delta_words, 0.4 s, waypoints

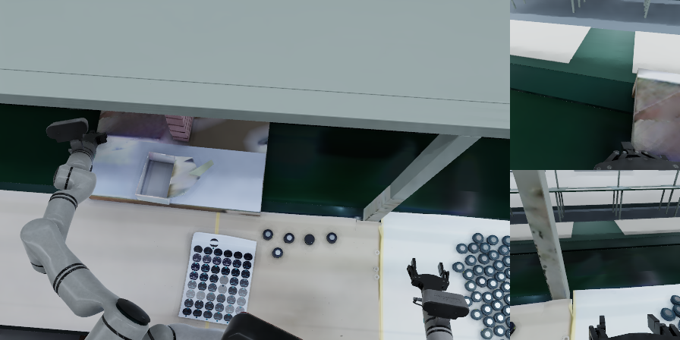R 443 1341 139, 13 58 80, 99 -1 -16, 64. L -467 1392 522, -14 76 64, 98 2 18, 0. Camera 1459, 0 96 28, 100 0 0

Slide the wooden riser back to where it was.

L right 40 down 5 near 10 tipnear 1 cw 1 tipright 1
